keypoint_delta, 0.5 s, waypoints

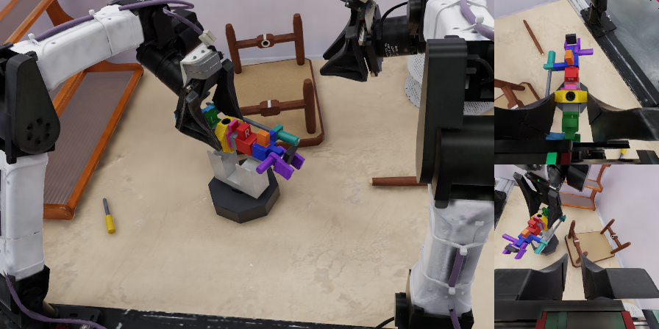R 63 447 631, -92 20 33, 28 -24 93, 26. L -115 526 573, 69 49 -54, -61 -2 -79, 60. Camera 701, -12 73 68, 99 16 0

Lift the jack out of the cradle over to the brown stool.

R500500500499502496501500504 L500495499509500514492498491
